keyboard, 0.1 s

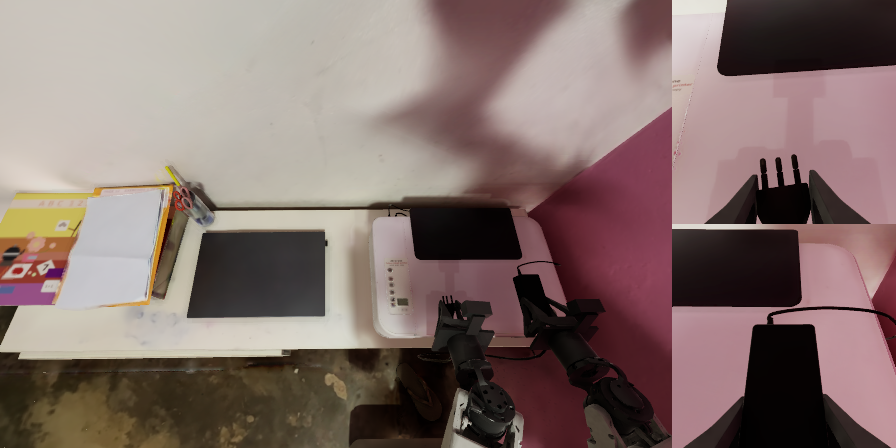R 433 633 111, -1 51 86, 100 1 1, 44. L 248 640 105, 5 53 84, 100 0 -6, 31. Camera 804, 0 90 43, 100 0 0

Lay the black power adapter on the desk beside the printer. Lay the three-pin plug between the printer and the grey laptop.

R> d1 r1 x44 L> x31
